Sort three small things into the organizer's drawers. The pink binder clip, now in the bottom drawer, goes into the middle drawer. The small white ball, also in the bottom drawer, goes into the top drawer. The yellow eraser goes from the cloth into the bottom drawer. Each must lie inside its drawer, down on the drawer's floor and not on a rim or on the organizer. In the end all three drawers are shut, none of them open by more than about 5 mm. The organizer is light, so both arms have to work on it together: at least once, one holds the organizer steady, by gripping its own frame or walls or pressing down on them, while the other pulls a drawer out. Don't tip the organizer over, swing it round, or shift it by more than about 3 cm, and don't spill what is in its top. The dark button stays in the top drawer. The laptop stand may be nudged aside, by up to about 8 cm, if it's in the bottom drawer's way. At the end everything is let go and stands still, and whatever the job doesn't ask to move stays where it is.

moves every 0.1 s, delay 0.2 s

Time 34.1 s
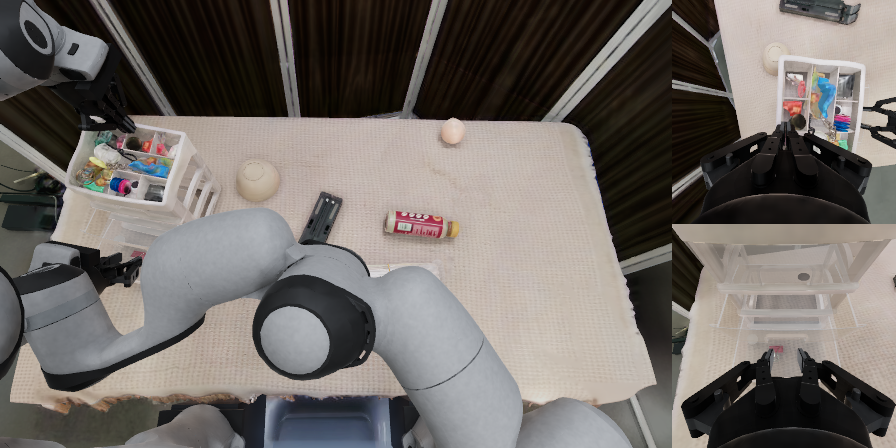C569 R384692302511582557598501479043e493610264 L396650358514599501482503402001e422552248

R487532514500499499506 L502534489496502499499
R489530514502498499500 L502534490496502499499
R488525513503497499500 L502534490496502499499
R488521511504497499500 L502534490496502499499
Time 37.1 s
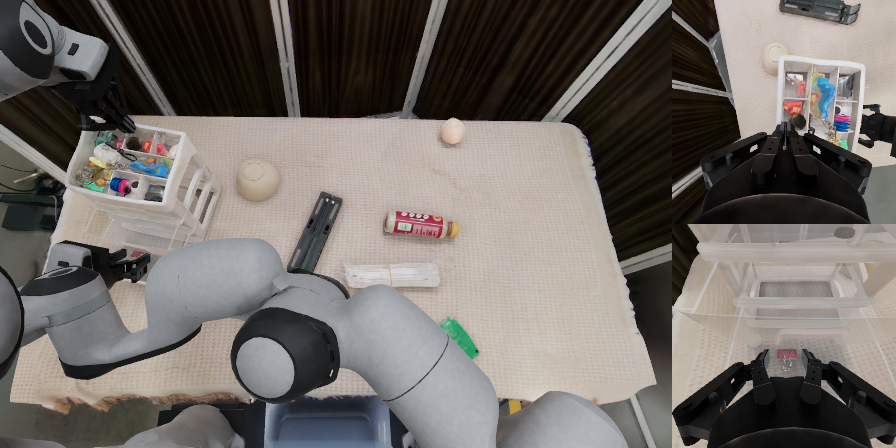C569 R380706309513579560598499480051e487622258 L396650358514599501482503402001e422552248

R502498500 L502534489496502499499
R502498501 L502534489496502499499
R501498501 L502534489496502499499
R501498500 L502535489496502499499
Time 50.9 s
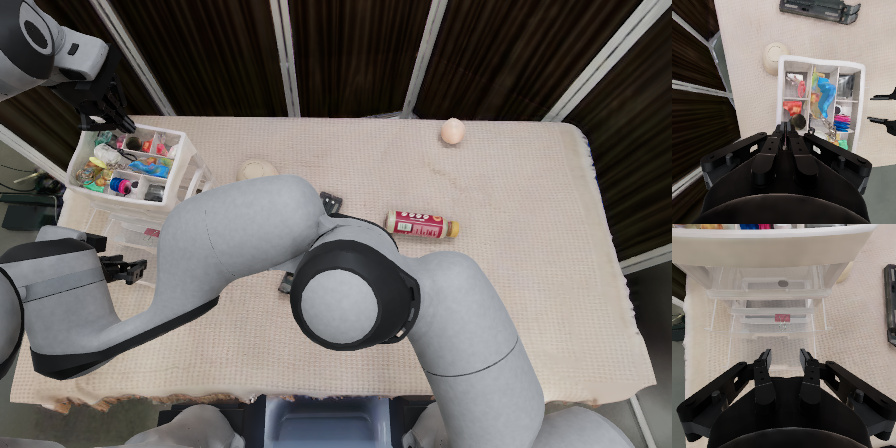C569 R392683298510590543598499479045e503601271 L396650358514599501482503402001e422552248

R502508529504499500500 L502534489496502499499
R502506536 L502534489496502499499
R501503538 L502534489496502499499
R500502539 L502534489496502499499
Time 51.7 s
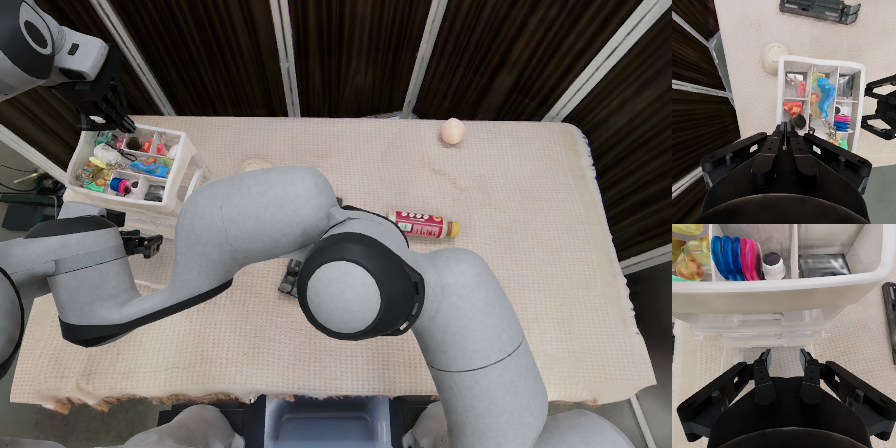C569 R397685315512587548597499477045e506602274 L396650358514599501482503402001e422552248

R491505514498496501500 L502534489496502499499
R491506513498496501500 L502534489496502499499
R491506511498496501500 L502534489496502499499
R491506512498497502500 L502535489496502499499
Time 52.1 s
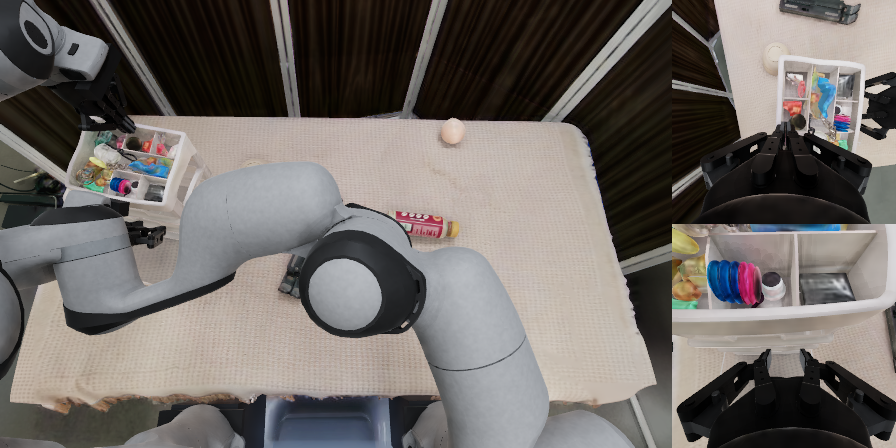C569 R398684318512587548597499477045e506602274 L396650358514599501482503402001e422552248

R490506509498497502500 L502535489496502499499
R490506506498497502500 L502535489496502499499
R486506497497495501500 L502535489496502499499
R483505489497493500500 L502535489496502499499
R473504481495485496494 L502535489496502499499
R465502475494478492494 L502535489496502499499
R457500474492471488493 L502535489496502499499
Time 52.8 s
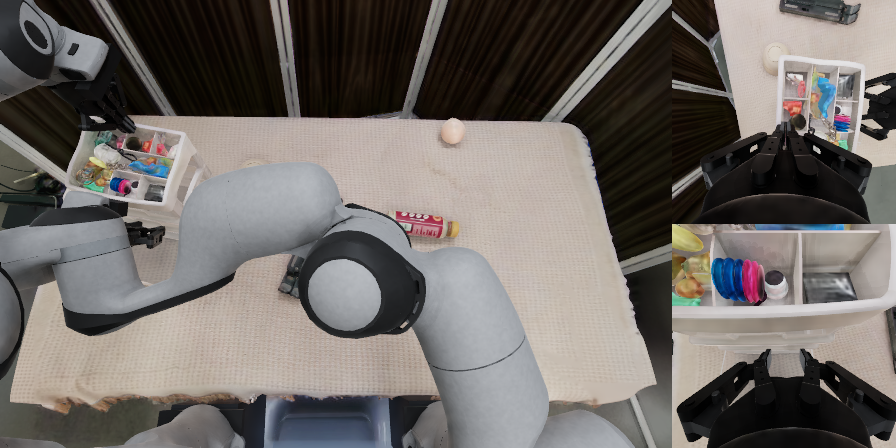C569 R397684316512587549598497481043e505602273 L396650358514599501482503402001e422552248

R453500475490467485500 L502535489496502499499
R458503481491463483500 L502534489496502499499
R464507487491462482500 L502534489496502499499
R473512495493460482500 L502534489496502499499
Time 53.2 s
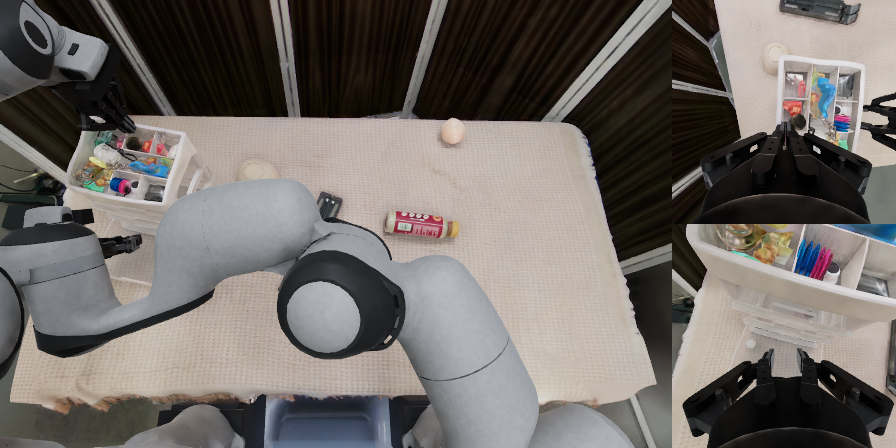C569 R385681308507587549598485513036e499604269 L396650358514599501482503402001e422552248

R479514502495458483500 L502535489496502499499
R481515506497456485500 L502535489496502499499
R480514507499454487500 L502535489496502499499
R480513507499453487500 L502535489496502499499
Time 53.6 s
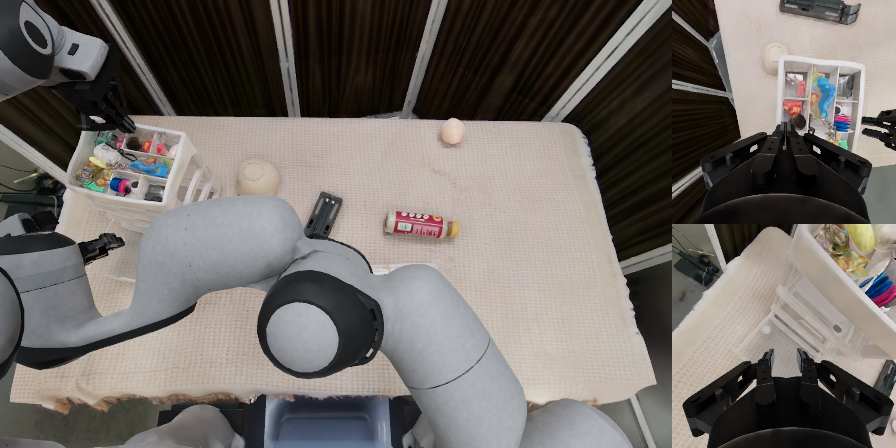C569 R380682306504587548581469550036e495607266 L396650358514599501482503402001e422552248

R482513506500452487500 L502535489496502499499
R483513505500455488500 L502534489496502499499
R484514505500457489500 L502534489496502499499
R486517507500467493500 L502534489496502499499
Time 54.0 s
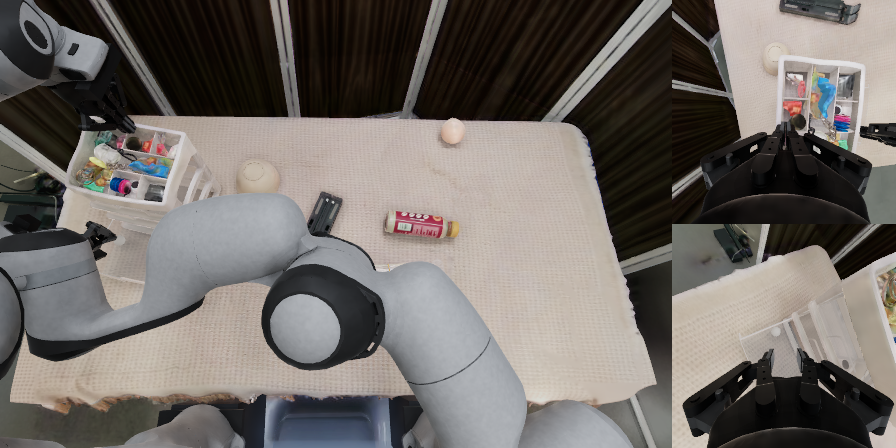C569 R376683308495587549547459578036e496608267 L396650358514599501482503402001e422552248

R488519510499476495500 L502535489496502499499
R490522512499485498500 L502535489496502499499
R491523514498491499500 L502535489496502499499
R490521512498494500500 L502535489496502499499
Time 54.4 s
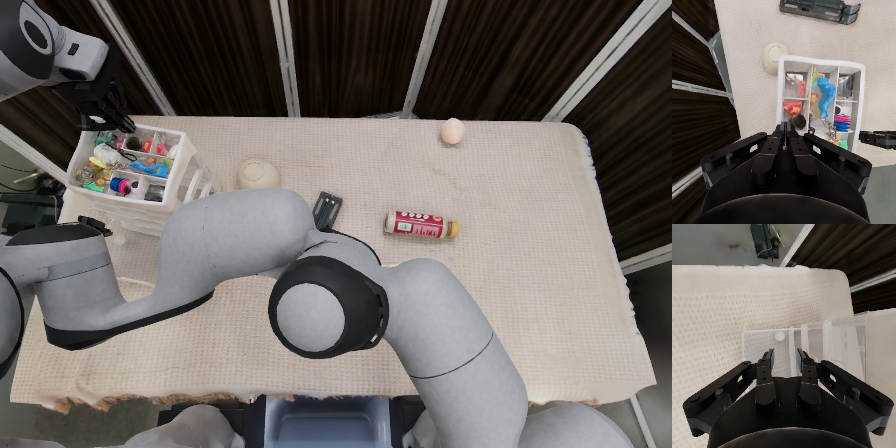C569 R374686311489588547522456587036e498610269 L396650358514599501482503402001e422552248

R490518511498495501500 L502534489496502499499
R489513508499496501500 L502534489496502499499
R489510505499496501500 L502534489496502499499
R490508504499496501500 L502535489496502499499
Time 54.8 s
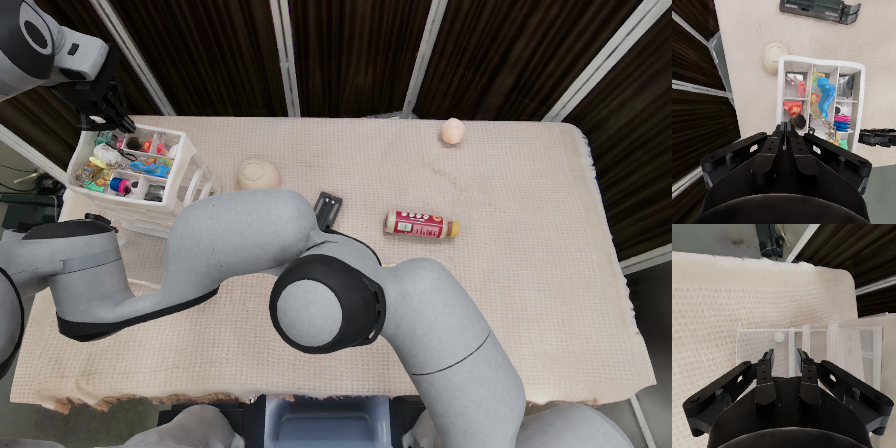C569 R374690313489588546520456588036e498612270 L396650358514599501482503402001e422552248

R489507503499496501500 L502535489496502499499
R490507503499496501500 L502535489496502499499
R490507503499497501500 L502535489496502499499
R491507503 L502534489496502499499
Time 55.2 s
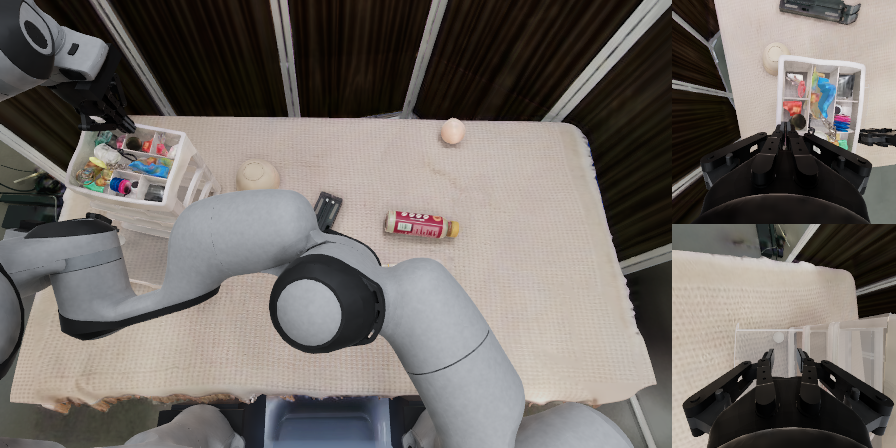C569 R374690313488588546519456588036e497613270 L396650358514599501482503402001e422552248

R494505502 L502534489496502499499
R496503501 L502534489496502499499
L502535489496502499499
R499498500 L502535489496502499499
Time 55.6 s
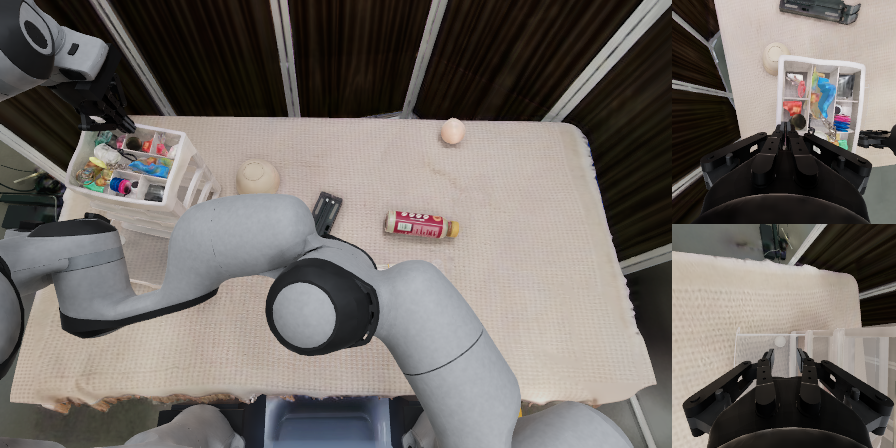C569 R372693314487588545518457589036e496615269 L396650358514599501482503402001e422552248

R500497500 L502535489496502499499
R501497499 L502535489496502499499
R501498499 L502535489496502499499
R501499499 L502534489496502499499
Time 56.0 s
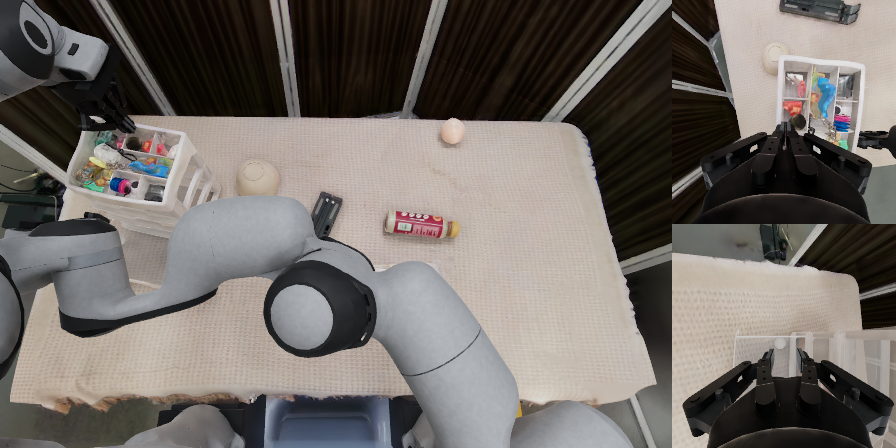C569 R371692314487588545518457589036e496616269 L396650358514599501482503402001e422552248

R502499499 L502534489496502499499
R502500499 L502534489496502499499
R502500499 L502535489496502499499
R502500499 L502535489496502499499
R502500499 L502535489496502499499
R502500499 L502535489496502499499
R502500499 L502535489496502499499
R502500499 L502534489496502499499
R502499500 L502534489496502499499
R502499500 L502534489496502499499
R502499501 L502534489496502499499
R502499501 L502535489496502499499
L502535489496502499499
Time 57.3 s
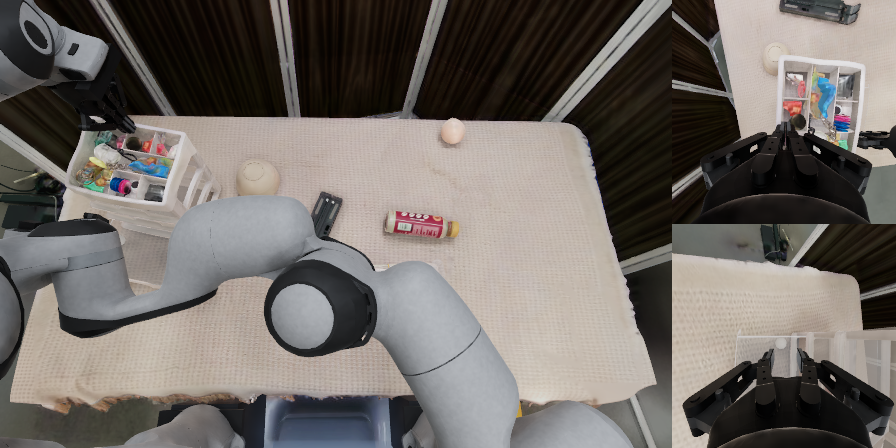C569 R371692314487588545518458589036e496616269 L396650358514599501482503402001e422552248

L502534489496502499499
L502534489496502499499
L502535489496502499499
R500501500 L502535489496502499499
R501504501500500501500 L502535489496502499499
R500510502499500501500 L502535489496502499499
R500516503 L502535489496502499499
R497521505 L502535489496502499499
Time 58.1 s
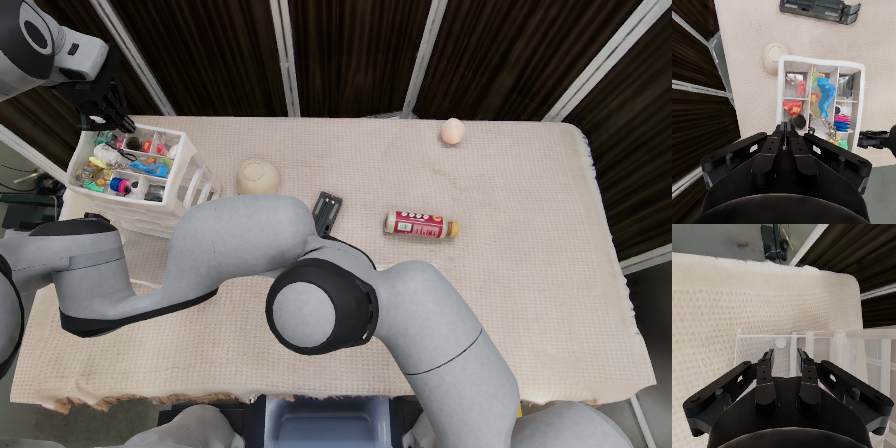C569 R372693314487588545517458589036e497616269 L396650358514599501482503402001e422552248

R495525505 L502535489496502499499
R492526506 L502535489496502499499
R490524507 L502534489496502499499
R489521508 L502534489496502499499
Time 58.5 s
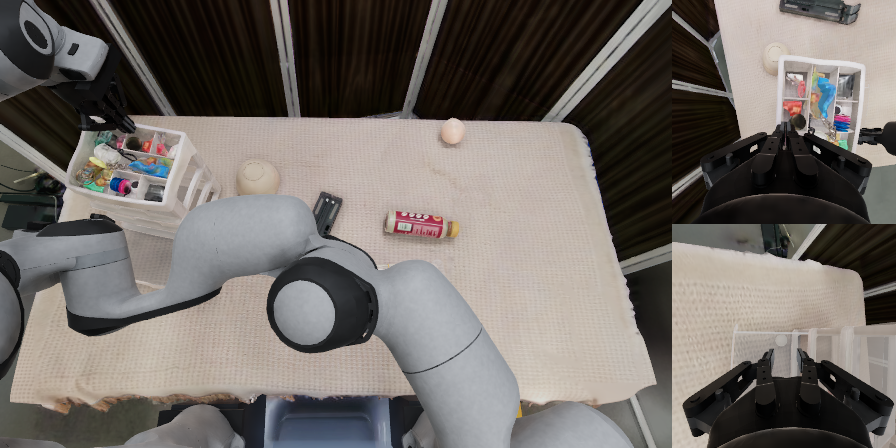C569 R373697315488589544517458589036e497617270 L396650358514599501482503402001e422552248

R489519507 L502534489496502499499
R488517507 L502535489496502499499
R488516507 L502535489496502499499
R489514507 L502535489496502499499
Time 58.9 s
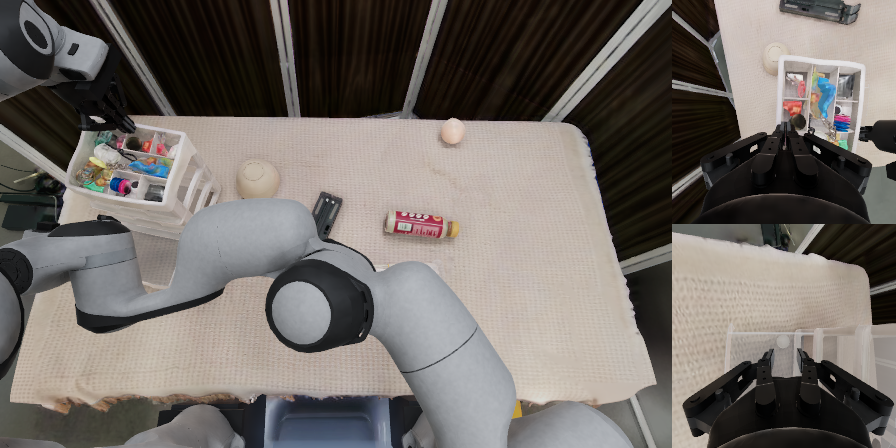C569 R373701316487589544518458589036e496620269 L396650358514599501482503402001e422552248

R489513506 L502535489496502499499
R490511506 L502535489496502499499
R491510505 L502535489496502499499
R491509504 L502535489496502499499
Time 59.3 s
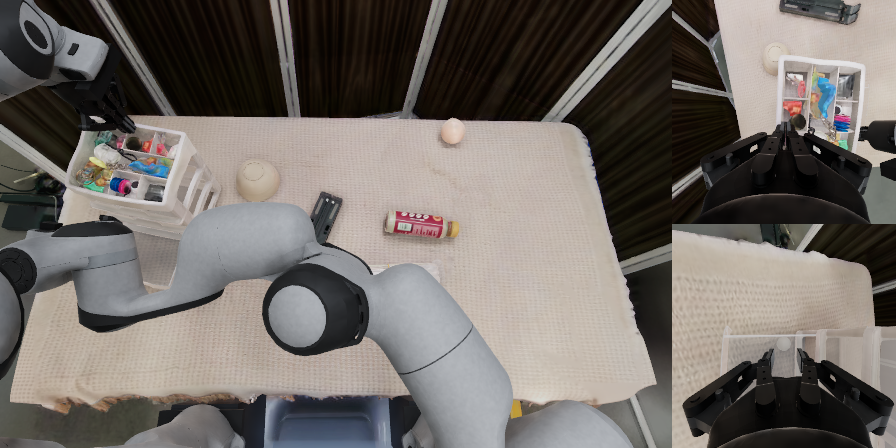C569 R372702317487589544519459589036e495621269 L396650358514599501482503402001e422552248

R491508504e491506490 L502535489496502499499
R491508504e491506490 L502535489496502499499
R492507503 L502535489496502499499
R494503502 L502535489496502499499
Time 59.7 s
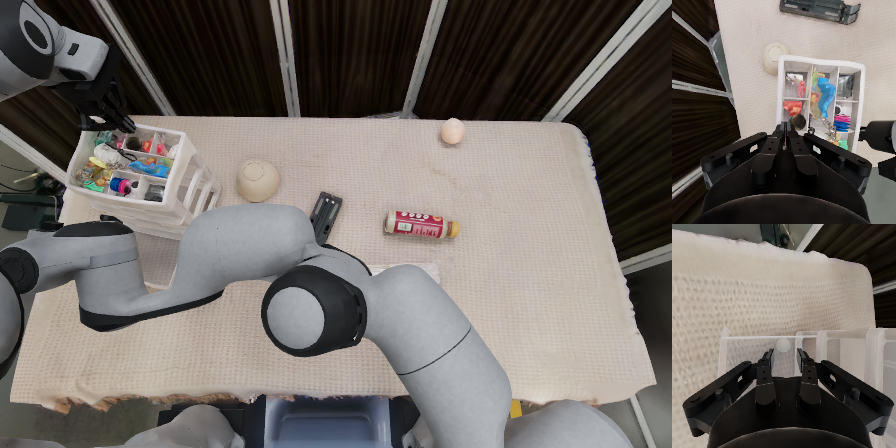C569 R372704317487589544518458589036e494622268 L396650358514599501482503402001e422552248

R495501501 L502535489496502499499
R498501501 L502535489496502499499
R500502502 L502535489496502499499
R501502501 L502535489496502499499
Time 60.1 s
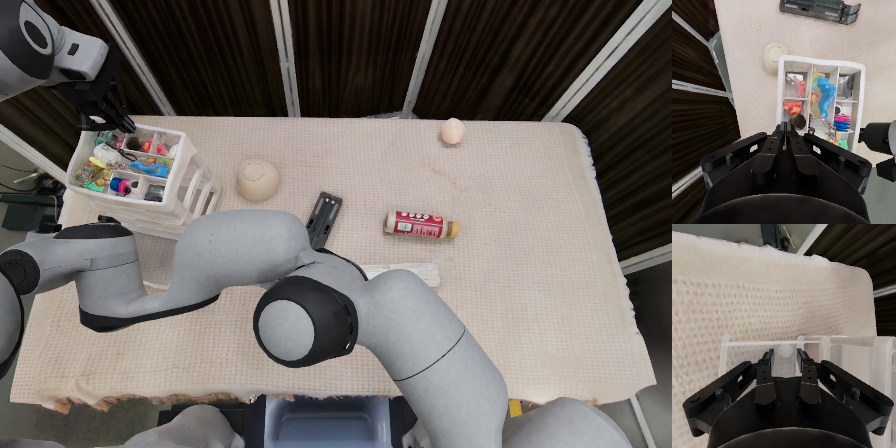C569 R370704317486588545518458589036e493623266 L396650358514599501482503402001e422552248

L502535489496502499499
L502535489496502499499
L502535489496502499499
L502535489496502499499
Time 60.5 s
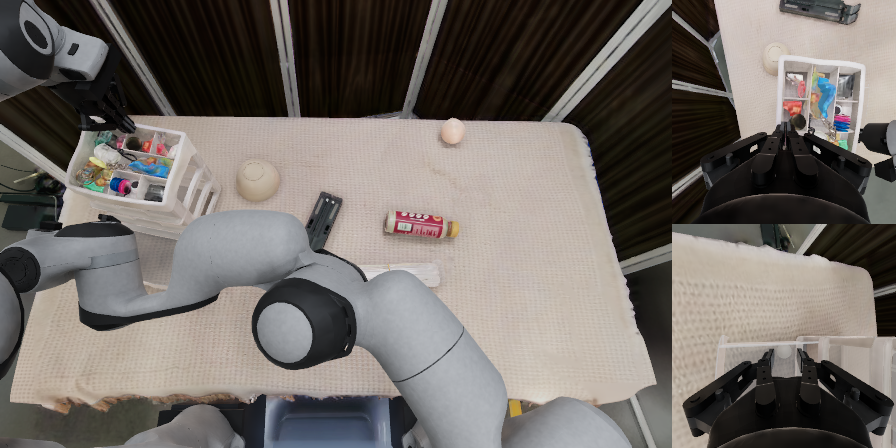C569 R370704318486588544518458589036e493623266 L396650358514599501482503402001e422552248

L502535489496502499499
L502535489496502499499
L502535489496502499499
L502535489496502499499
L502535489496502499499
L502535489496502499499
R500501498499500500464 L502535489496502499499
R500502498499500500464 L502535489496502499499
R500502498499500500467 L502534489496502499499
R500501499499500500477 L502534489496502499499
R500501499499500500478 L502535489496502499499
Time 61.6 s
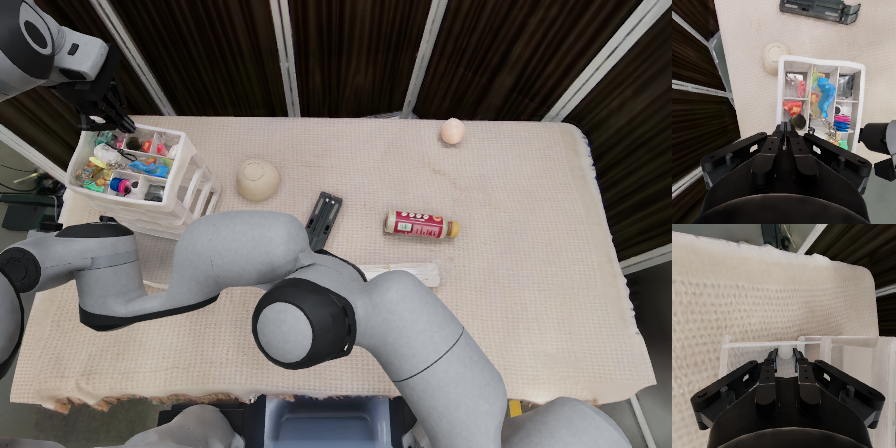C569 R370705318486589544518459589022e493623266 L396650358514599501482503402001e422552248

R500501498499500500478 L502535489496502499499
R501501498500500500478 L502535489496502499499
R501500498 L502535489496502499499
R503497496 L502535489496502499499
R506495495 L502535489496502499499
R509490492 L502535489496502499499
R513486491 L502535489496502499499
R516481490500503500490 L502535489496502499499
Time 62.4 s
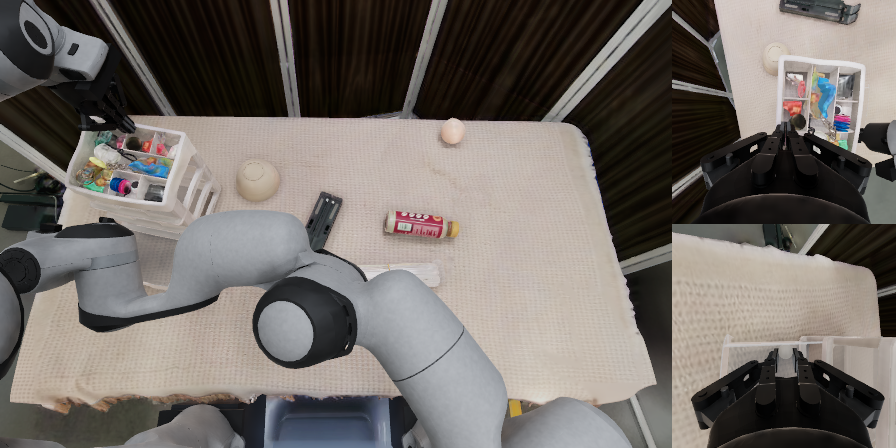C569 R370705316485589543517460590022e493623267 L396650358514599501482503402001e422552248

R519477489501506501490 L502534489496502499499
R522476490501516504490 L502534489496502499499
R524478490500524505490e512464507 L502534489496502499499
R525482492500535507490e507469502 L502534489496502499499
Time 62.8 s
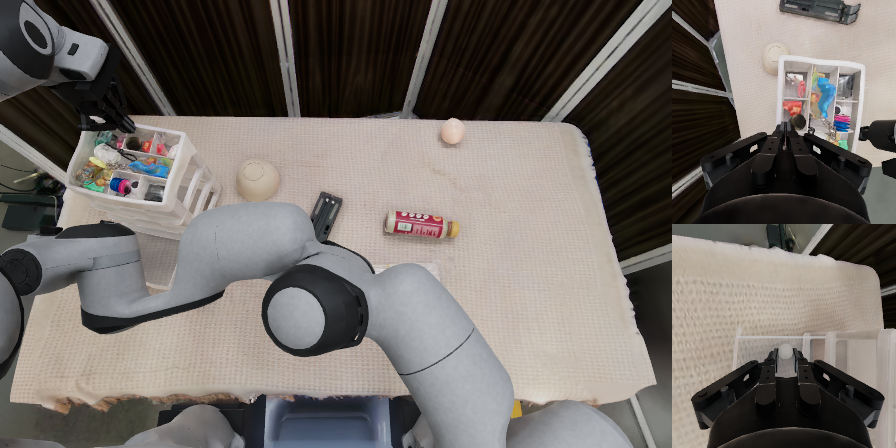C569 R372702313484590541521463590022e496619269 L396650358514599501482503402001e422552248

R525486494500543509490 L502534489496502499499
R525489497500548510490 L502534489496502499499
R524491499500550511490 L502534489496502499499
R523491500500551511490 L502535489496502499499
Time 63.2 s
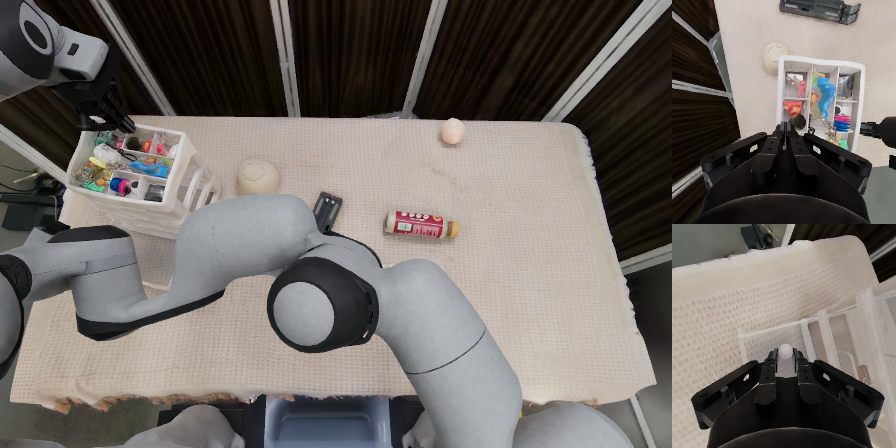C569 R376700309489591540555472578022e497615270 L396650358514599501482503402001e422552248

R521490500500551511490 L502535489496502499499
R520489499500552511490 L502535489496502499499
R519489499500552511490 L502535489496502499499
R518489500500550511490 L502534489496502499499
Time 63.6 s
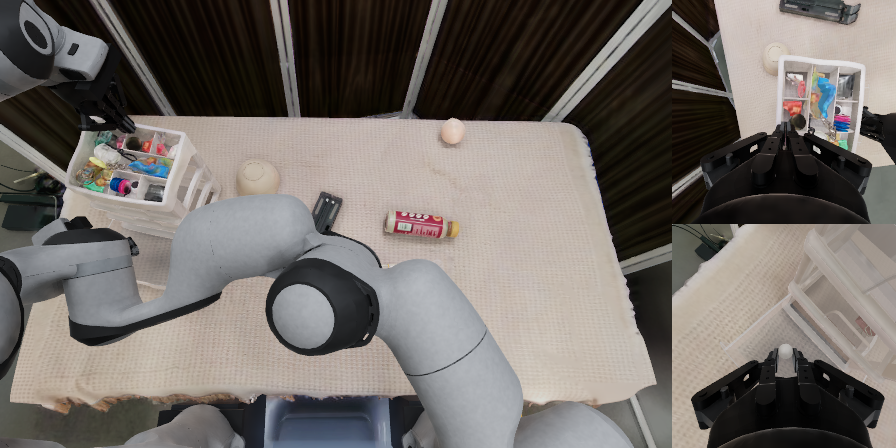C569 R380701307497593538589485544022e497614270 L396650358514599501482503402001e422552248

R517490501500549510490 L502534489496502499499
R516493503501541508490 L502535489496502499499
R515496505501534506490 L502535489496502499499
R512500506502523503490 L502535489496502499499
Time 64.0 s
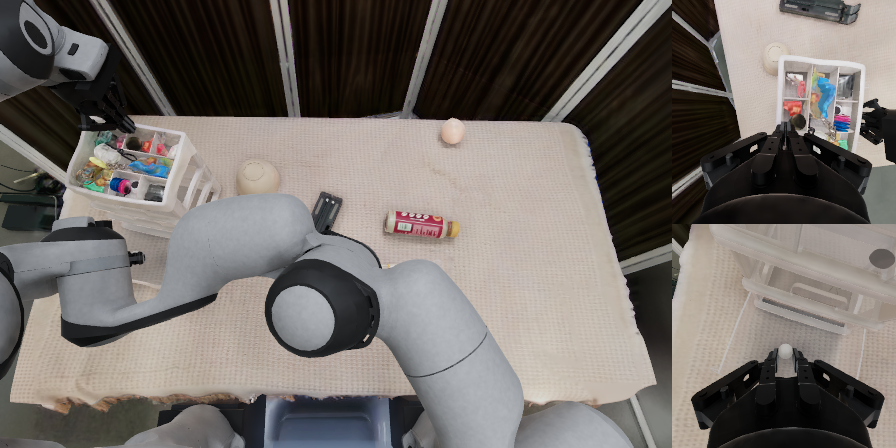C569 R384701305503594533600497500022e497613270 L396650358514599501482503402001e422552248

R511504508503515501490 L502535489496502499499
R509506509503509499490 L502535489496502499499
R507506509503507499490 L502535489496502499499
R505505508503506499490 L502535489496502499499
